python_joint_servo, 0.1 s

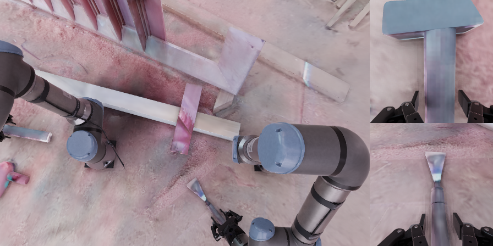R joints 88 -100 -132 -68 66 144, -268 -157 21, 48 39 -79, 64 -77 1, 50. L joints 4 -101 -128 -39 90 12, 105 868 28, 0 4 -100, 99 -15 0, 70. Camera -167 -17 1109, 29 1 -96, 2 -100 -1
right.servo_j([1.532, -1.742, -2.304, -1.195, 1.151, 2.520])
right.gripper.move(0.050)
left.servo_j([0.065, -1.768, -2.232, -0.673, 1.565, 0.209])
left.gripper.move(0.070)

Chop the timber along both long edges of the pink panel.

right.servo_j([1.529, -1.741, -2.306, -1.193, 1.150, 2.517])
right.gripper.move(0.008)
left.gripper.move(0.029)
